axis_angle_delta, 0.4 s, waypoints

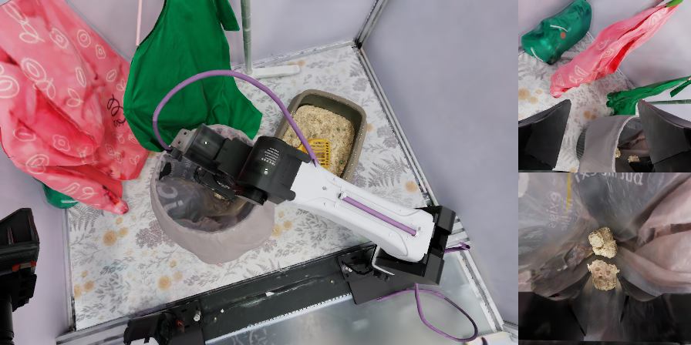R 287 36 235, 32 38 -87, 75 -66 -2, 28. L 241 334 415, 89 35 -30, 46 -65 61, 87. Camera 144 -1 767, 26 -7 -96, -27 -96 0

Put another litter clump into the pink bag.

right position: 1.0 2.2 -2.7; rotation: 0.31 -0.65 0.69 3.0; gripper: 2.2
left position: 0.0 0.0 0.0; rotation: 0.79 0.18 0.58 0.1
